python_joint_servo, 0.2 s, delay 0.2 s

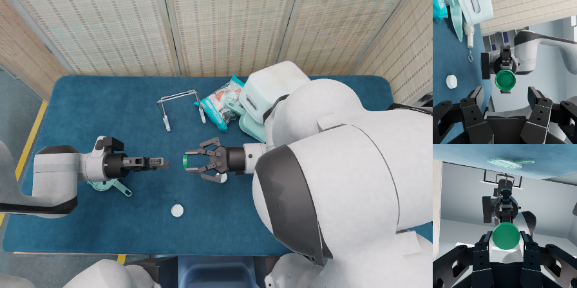R joints 34 21 -27 -152 101 82 -44, 345 37 171, 2 100 1, -98 2 -17, 37. L joints 39 22 -17 -146 -65 90 41, 347 124 169, -2 -100 1, -18 1 98, 61. Camera 118 -34 864, 37 -1 -93, -7 -100 -2
right.servo_j([0.586, 0.358, -0.465, -2.650, 1.762, 1.437, -0.764])
right.gripper.move(0.037)
left.servo_j([0.680, 0.386, -0.295, -2.555, -1.138, 1.574, 0.720])
left.gripper.move(0.061)

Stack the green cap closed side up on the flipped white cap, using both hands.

right.servo_j([0.587, 0.356, -0.467, -2.655, 1.763, 1.442, -0.765])
right.gripper.move(0.000)
left.servo_j([0.629, 0.383, -0.333, -2.582, -1.215, 1.612, 0.736])
